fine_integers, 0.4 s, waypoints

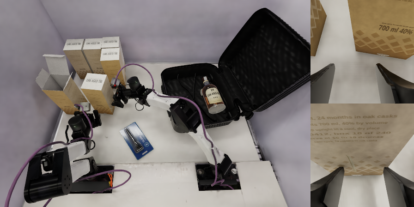R 392 233 82, 12 94 -33, 99 -13 -1, 62. L 298 349 58, 93 7 -35, 7 -100 0, 62. Camera -108 10 852, 52 -2 -85, -1 -100 1
39224,23347,8217,-15691,-13584,-11042,6176,29805,34876,5843,-25433,-904,-17653,6192

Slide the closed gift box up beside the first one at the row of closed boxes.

38851,26419,7312,-15196,-14176,-10633,6167,29762,34867,5791,-25475,-981,-17648,6201
